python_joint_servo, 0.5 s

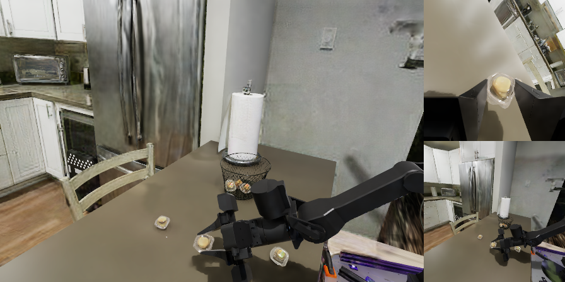R joints 14 96 52 19 -3 -53, 465 130 74, 86 28 -43, 51 -48 71, 33. Camera 249 542 496, 43 -83 -35, -88 -48 6
arm.servo_j([0.252, 1.681, 0.909, 0.326, -0.060, -0.930])
arm.gripper.move(0.033)

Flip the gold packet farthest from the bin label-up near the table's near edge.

arm.servo_j([0.303, 1.525, 0.879, 0.140, 0.061, -1.268])
arm.gripper.move(0.030)
